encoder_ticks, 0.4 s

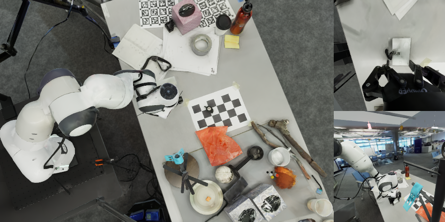R joints 15 37 -12 -120 17 155 86, 570 18 7, 0 1 -100, 100 -9 0, 68. Camera 470 -233 1465, 6 16 -99, 92 -38 -1
2222,2464,1907,681,2245,3814,3025,68

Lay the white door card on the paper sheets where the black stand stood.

2230,2461,1901,678,2240,3812,3031,87
